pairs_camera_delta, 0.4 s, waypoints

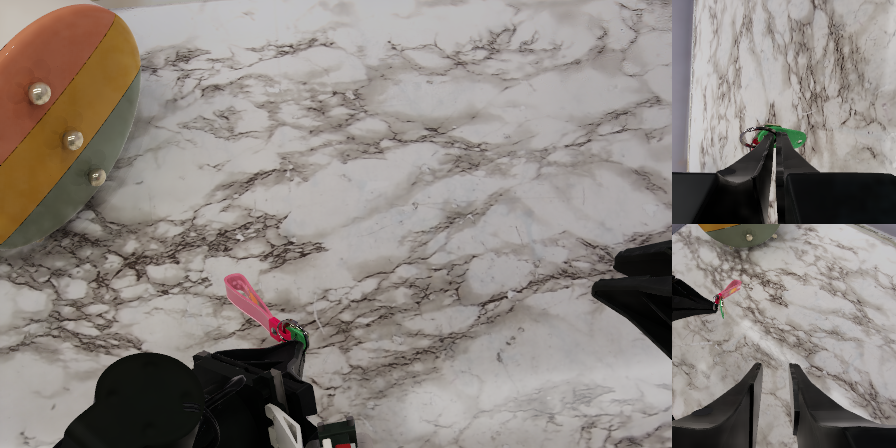R 180 29 487, -75 -41 51, 64 -65 42, 23. L -32 104 606, 71 -30 64, 15 95 28, 5. Camera 754, -2 -38 -92

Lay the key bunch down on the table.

R: position x=+35 y=+11 z=+13 rotation rx=+3.9 ry=+10.4 rz=+5.5 grip=+1 | L: position x=+0 y=-2 z=+65 rotation rx=-9.5 ry=-18.2 rz=-8.7 grip=-5
